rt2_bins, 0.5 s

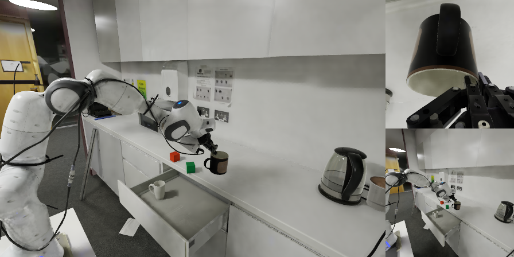R 743 -195 167, 59 -9 -80, 16 99 1, 7. Camera 48 -762 578, 66 69 -30, 73 -69 1

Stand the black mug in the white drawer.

0 97 137 98 129 128 121 255
